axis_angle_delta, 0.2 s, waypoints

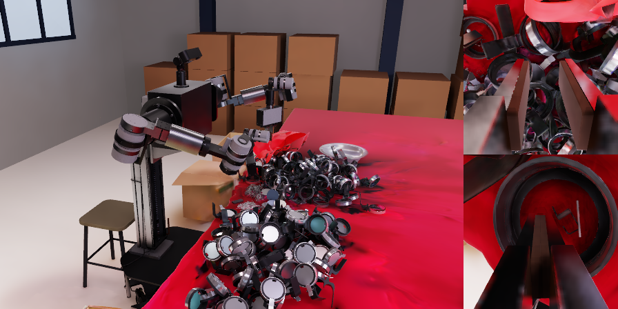R 294 177 26, -1 41 -91, 42 -83 -38, 0. L 348 281 208, 0 0 -100, 50 86 0, 17. Camera 856 -1677 856, -32 88 -34, 94 34 0

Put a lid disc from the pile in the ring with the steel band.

right position: 0.0 0.0 -0.1; rotation: -0.58 -0.17 0.79 0.1; gripper: 1.0
left position: 0.0 0.0 0.0; rotation: -0.01 -0.02 -1.00 0.1; gripper: 1.8
